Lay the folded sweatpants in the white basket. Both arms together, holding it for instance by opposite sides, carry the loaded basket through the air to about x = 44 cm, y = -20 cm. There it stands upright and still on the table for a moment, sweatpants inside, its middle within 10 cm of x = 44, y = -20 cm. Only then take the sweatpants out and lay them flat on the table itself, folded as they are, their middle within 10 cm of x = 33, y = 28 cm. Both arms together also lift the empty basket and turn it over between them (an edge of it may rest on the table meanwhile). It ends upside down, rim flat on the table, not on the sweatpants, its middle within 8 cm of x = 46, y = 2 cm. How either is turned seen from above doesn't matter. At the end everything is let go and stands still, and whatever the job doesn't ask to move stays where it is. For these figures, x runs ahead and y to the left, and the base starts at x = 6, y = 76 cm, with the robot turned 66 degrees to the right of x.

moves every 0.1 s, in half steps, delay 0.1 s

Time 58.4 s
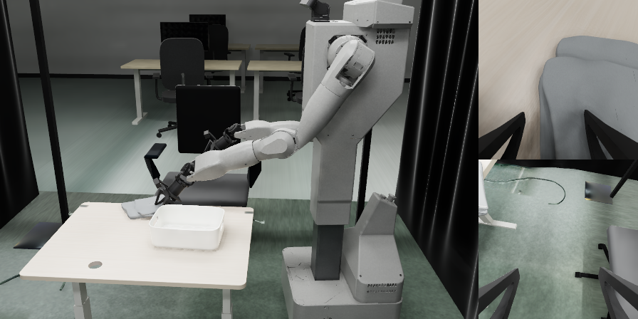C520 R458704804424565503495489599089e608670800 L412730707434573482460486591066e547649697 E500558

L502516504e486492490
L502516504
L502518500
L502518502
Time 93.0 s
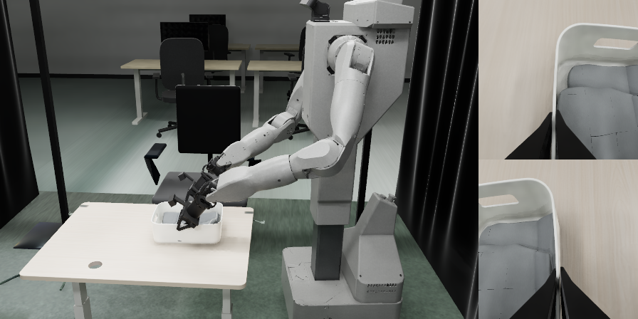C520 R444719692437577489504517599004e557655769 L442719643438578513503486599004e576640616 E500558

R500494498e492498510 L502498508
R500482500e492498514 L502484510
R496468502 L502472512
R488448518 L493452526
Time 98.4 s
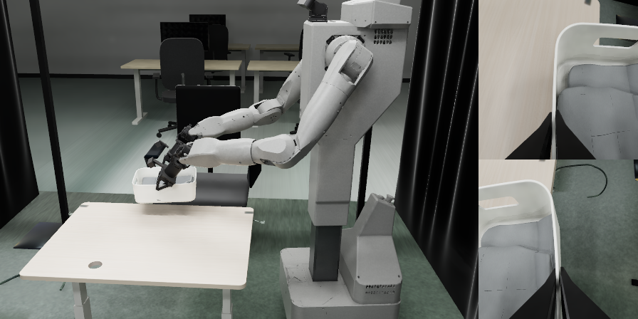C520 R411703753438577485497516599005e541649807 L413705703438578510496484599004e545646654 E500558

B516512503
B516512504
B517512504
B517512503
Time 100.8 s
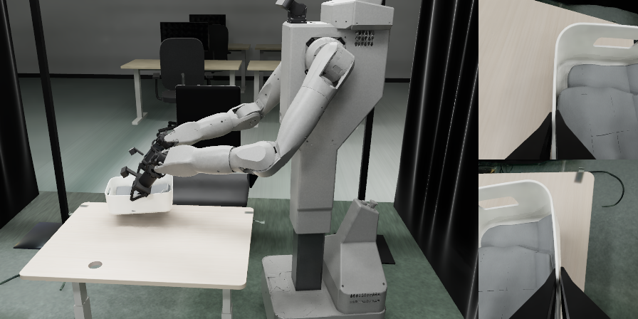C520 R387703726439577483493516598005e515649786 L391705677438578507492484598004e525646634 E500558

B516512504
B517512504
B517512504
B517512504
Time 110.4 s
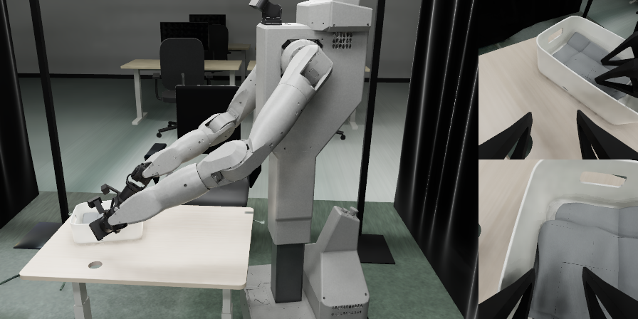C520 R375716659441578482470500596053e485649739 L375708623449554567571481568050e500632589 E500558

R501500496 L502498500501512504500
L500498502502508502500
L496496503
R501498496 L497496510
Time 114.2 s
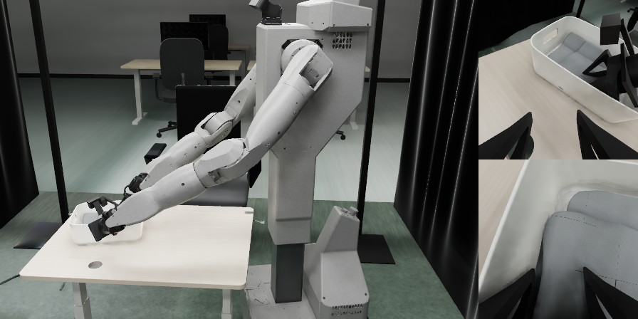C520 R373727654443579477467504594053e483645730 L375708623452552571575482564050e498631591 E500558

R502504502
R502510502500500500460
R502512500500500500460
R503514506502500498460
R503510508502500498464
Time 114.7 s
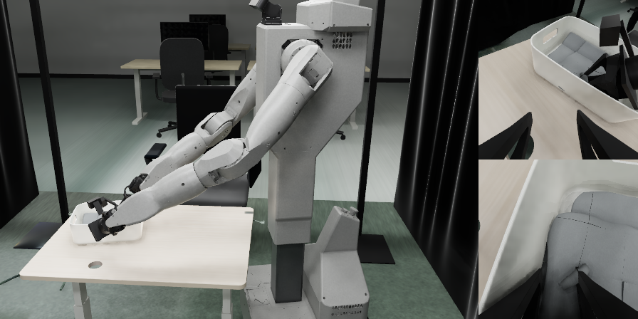C520 R373728653443578475466505594037e483645729 L375708623452552571575482564050e498631591 E500558

R503508506502500498465
R503510506502500498465
R503510506
R503508508
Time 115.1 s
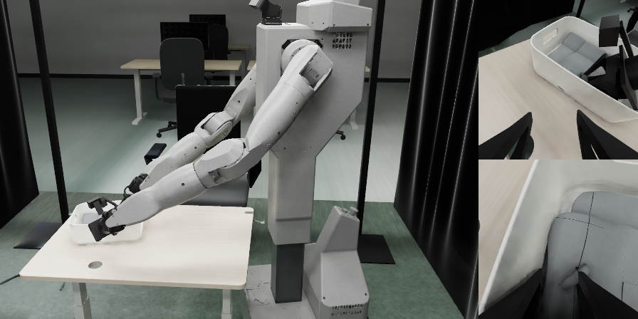C520 R373728653443578475466505594036e483645729 L375708623452552571575482564050e498631591 E500558

R503508506
R503508506
R503506506
R503506504
R501506504
R503506504
R501504504
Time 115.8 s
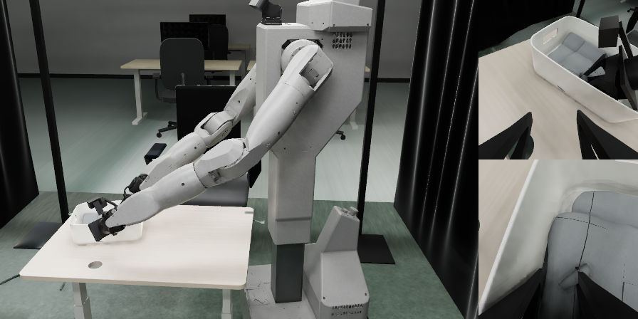C520 R373728653443578475465505594036e483645728 L375708623452552571575482564050e498631591 E500558

R501504504
R502502502
R502502502
hold
R500486502
R499468504502502500490
R493428505501504504490
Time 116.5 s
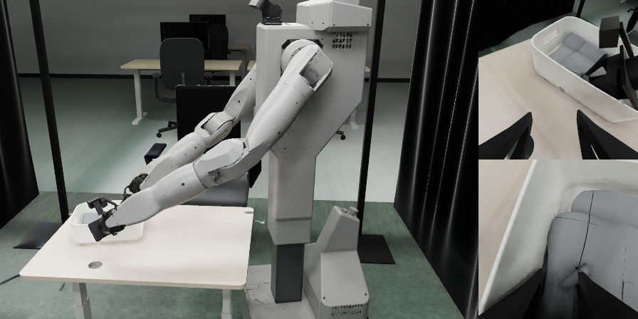C520 R374728654444580477465503594036e483645730 L375708623452552571575482564050e498631591 E500558

R486392502499506508490
R474364499495504509468
R470352500493504511469
R467348504491502511469
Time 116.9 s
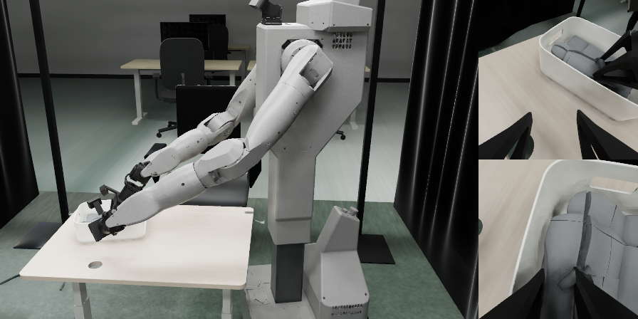C520 R374713658443580483469499595032e484648738 L375708623452552571575482564050e498631591 E500558

R471352508491500511469
R475354505491500511490
R480350497493500511490
R486352486493500511490
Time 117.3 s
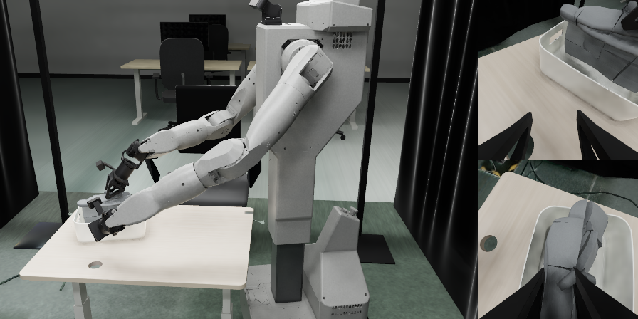C520 R371690663440578483470498595031e483647746 L375708623452552571575482564050e498631591 E500558

R489352478491498511490
R489378476491498511490
R486404480491500509490
R488440484491500507490e479482507
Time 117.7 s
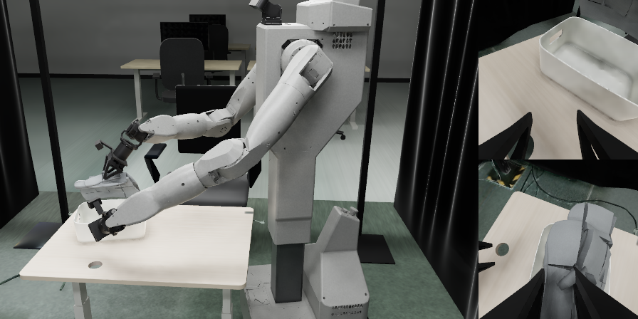C520 R371671663438576482469498595031e481646747 L375708623452552571575482564050e498631591 E500558

R492458483493500505490e483486508
R490462487495500507490
R485462492493502507490
R485462488493500507490
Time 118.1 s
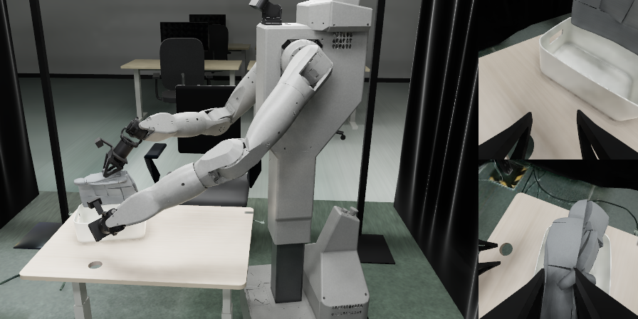C520 R372670662439577481469499595031e480645748 L375708623452552571575482564050e498631591 E500558

R487462488493502507490
R491468491495500505490
R495484493
R498496498
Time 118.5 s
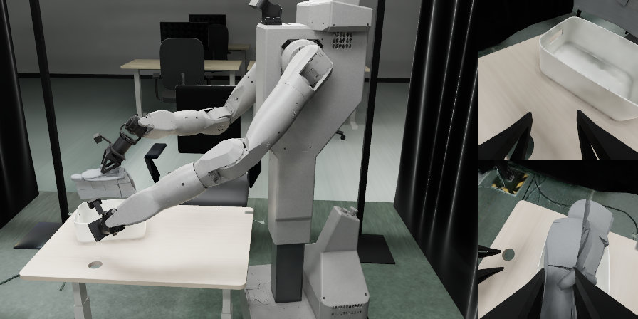C520 R370665662437574479469500595031e479644748 L375708623452552571575482564050e498631591 E500558

hold
hold
hold
hold
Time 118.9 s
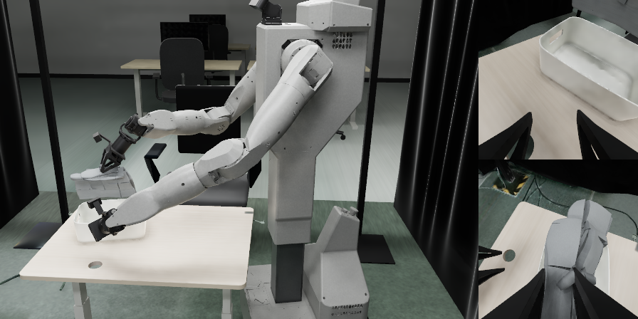C520 R370665662436574479469501595030e479644748 L375708623452552571575482564050e498631591 E500558

hold
hold
hold
hold
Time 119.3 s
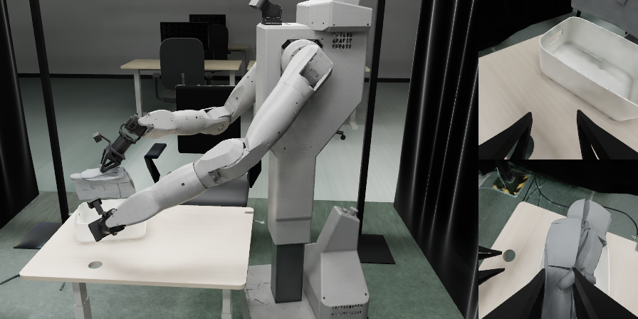C520 R370665662436574479469501595030e479644748 L375708623452552571575482564050e498631591 E500558

hold
R500500500500500500478
R500500500500500500478
R500500500500500500478
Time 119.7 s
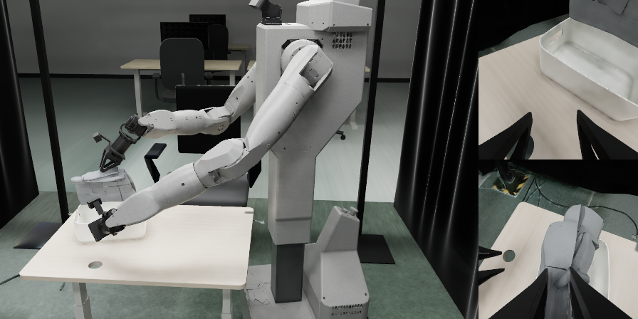C520 R370665662436574479469501595023e479644748 L375708623452552571575482564050e498631591 E500558

hold
hold
hold
hold
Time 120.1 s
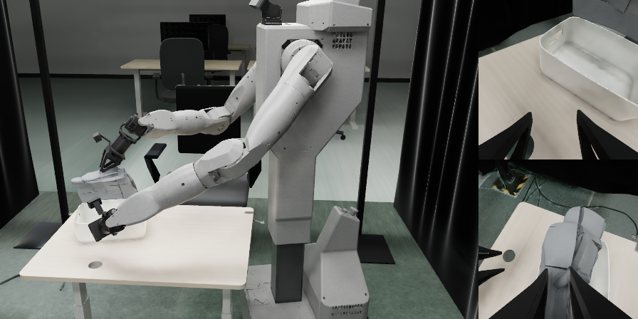C520 R370665662436574479469501595023e479644748 L375708623452552571575482564050e498631591 E500558

hold
hold
hold
hold
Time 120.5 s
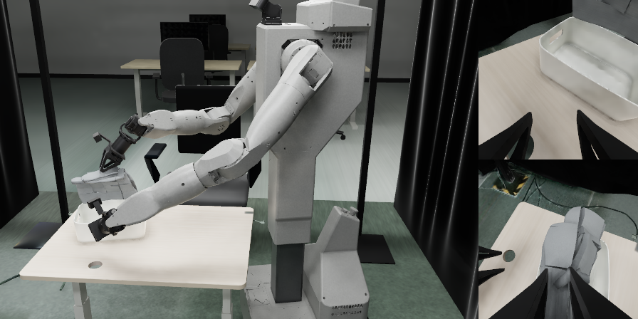C520 R370665662436574479469501595023e479644748 L375708623452552571575482564050e498631591 E500558

hold
hold
R510500503500496500490
R521500507500490500490
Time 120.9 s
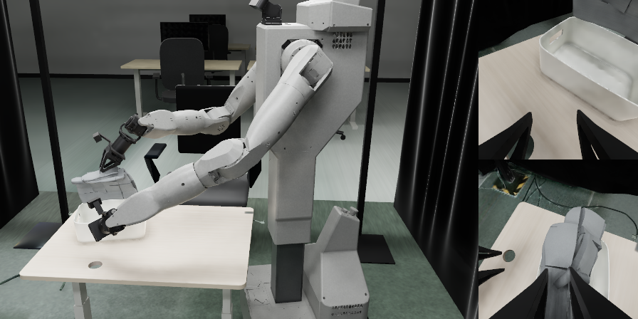C520 R370665662436574479469501595023e479644748 L375708623452552571575482564050e498631591 E500558

R542500516500478500490
R557506529500470498490e492482612
R565506543502466498490e487466633
R564500551502464500490e484454641
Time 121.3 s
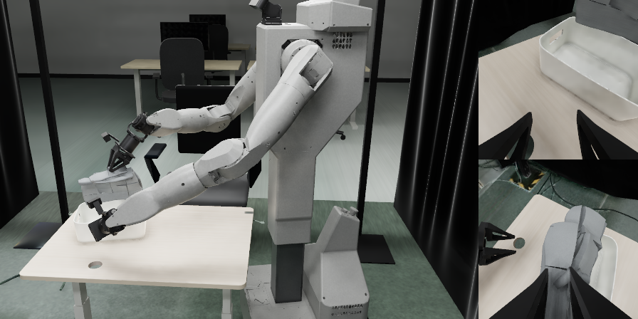C520 R380666661441574468454502589023e479643760 L375708623452552571575482564050e498631591 E500558

R539488543501474504490e482454607
R543486540501472504490e485446605
R553490539502468502490
R534490531500478502490
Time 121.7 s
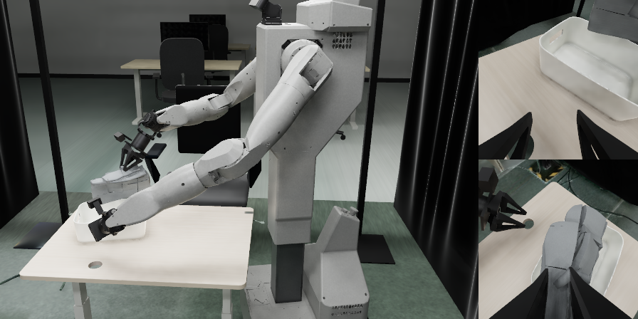C520 R391666667449574456436501577023e477635780 L375708623452552571575482564050e498631591 E500558

R534492533502478502490e487446571
R547494530502472502490e484432579
R538486521500476502490
R524480535499480504490
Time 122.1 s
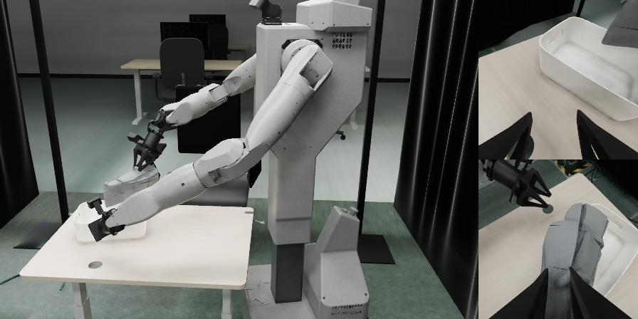C520 R403667670461575447422503562023e475626794 L375708623452552571575482564050e498631591 E500558

R536488535499474506490
R542492519500478502490e492446547
R539496529502478502490e492442547
R538486531502472502490
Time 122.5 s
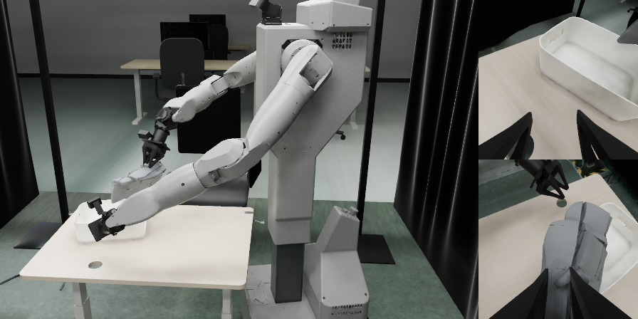C520 R412667675469575441413502548023e476618804 L375708623452552571575482564050e498631591 E500558

R526476517498478504490
R527494524499478504490
R545514526500470502490
R553534525500462500490
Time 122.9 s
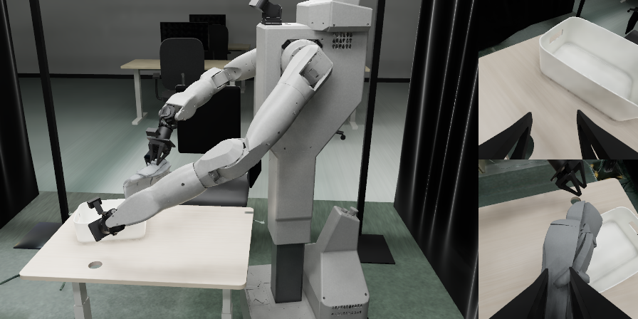C520 R420666678480574436405501531023e476611810 L375708623452552571575482564050e498631591 E500558

R539544527500464502490
R525552521500470502490
R524556517500476502490
R517542512500484500490
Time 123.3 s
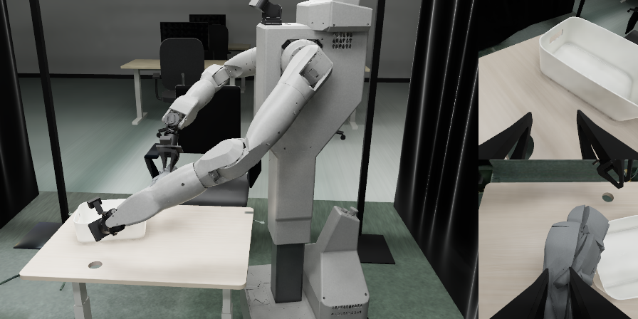C520 R430676683497574432400501505020e477608814 L375708623452552571575482564050e498631591 E500558

R519548512502492500483
R525554513502496502483
R530560514500496502483e530538506
R544562516e539542509
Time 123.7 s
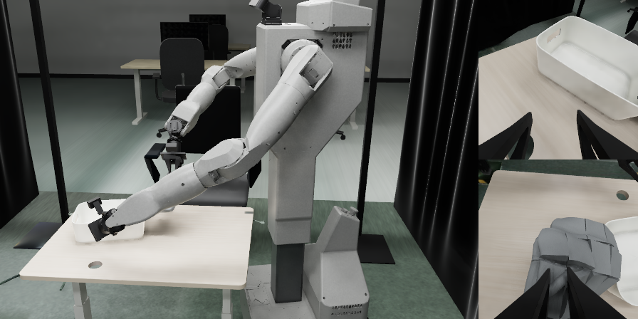C520 R435684685501574433400500498018e478610814 L375708623452552571575482564050e498631591 E500558

R557562515
R560556516
R567542511
R570532505
